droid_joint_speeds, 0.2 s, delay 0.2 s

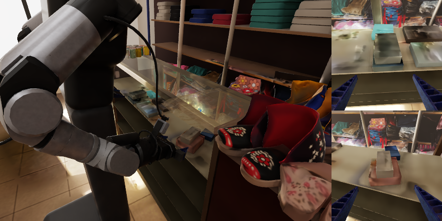R joints 43 -23 16 -99 6 -29 -76, 197 -230 87, 93 24 -29, 25 -97 -1, 103. L joints 37 47 -18 -91 40 -31 92, 217 391 73, 91 -8 -40, -8 -100 0, 103. Camera -163 -675 553, 50 72 -49, 82 -57 0

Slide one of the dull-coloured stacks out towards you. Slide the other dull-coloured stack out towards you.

[-0.09, -0.01, 0.05, 0.09, -0.05, 0.03, -0.05, 0.00, -0.08, -0.02, -0.06, 0.13, -0.03, -0.09, -0.05, 0.00]
